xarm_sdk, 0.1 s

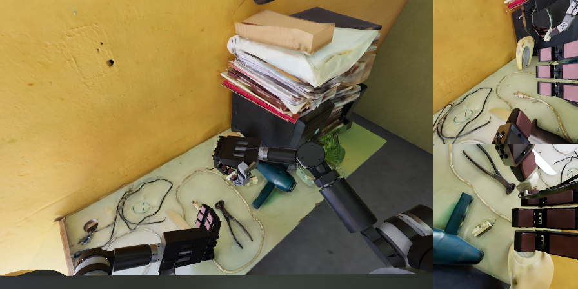R 570 -52 204, -51 65 -57, 86 34 -38, 9, tips -19 93 160, -33 113 143, -40 118 106, -37 138 82. L 374 110 163, 10 -5 -99, -74 67 -11, 66, tips -25 -97 158, -17 -166 176, -24 -187 151, -23 -206 123. Base. Camera 110 -1 902, 67 0 -75, 0 -100 0
right.set_servo_cartesian([569.5, -51.9, 204.3, -146.0, -47.0, 85.6])
right.set_gripper_position(67)
right.move_thumb(-19.1, 92.9, 159.8)
right.move_index(-32.7, 113.2, 142.9)
right.move_middle(-40.0, 118.4, 106.3)
right.move_ring(-36.6, 137.8, 82.1)
left.set_servo_cartesian([374.1, 110.1, 163.0, -174.0, 1.8, -132.1])
left.set_gripper_position(461)
left.move_thumb(-24.9, -97.5, 157.7)
left.move_index(-17.3, -165.6, 176.2)
left.move_middle(-24.1, -187.2, 151.3)
left.move_ring(-22.5, -206.3, 123.3)
base.move(0.0, 0.0, 0.0)

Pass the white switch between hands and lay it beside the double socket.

right.set_servo_cartesian([591.1, -70.8, 179.2, -152.5, -46.5, 86.0])
right.set_gripper_position(59)
right.move_thumb(-19.2, 92.8, 160.0)
right.move_index(-32.9, 113.5, 143.1)
right.move_middle(-40.0, 118.5, 106.3)
right.move_ring(-36.6, 138.0, 82.2)
left.set_servo_cartesian([373.3, 117.1, 154.4, -173.5, -8.1, -126.9])
left.set_gripper_position(455)
left.move_thumb(-24.6, -97.8, 157.1)
left.move_index(-17.8, -165.0, 175.8)
left.move_middle(-24.6, -186.6, 150.9)
left.move_ring(-22.6, -206.2, 123.3)
base.move(0.0, 0.1, 0.0)
